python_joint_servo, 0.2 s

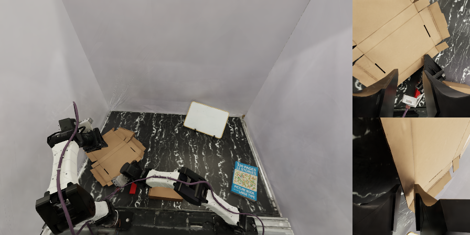R joints 71 144 108 -7 20 -74, 284 258 29, 54 55 -64, 42 47 77, 23. L joints 30 78 74 -56 24 1, 294 393 216, 61 -13 -78, 26 -90 35, 36. Camera -104 6 887, 68 0 -73, 3 -100 3
right.servo_j([1.244, 2.520, 1.887, -0.115, 0.347, -1.291])
right.gripper.move(0.023)
left.servo_j([0.523, 1.356, 1.285, -0.971, 0.425, 0.009])
left.gripper.move(0.036)

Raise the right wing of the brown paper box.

right.servo_j([1.245, 2.515, 1.887, -0.101, 0.346, -1.289])
right.gripper.move(0.022)
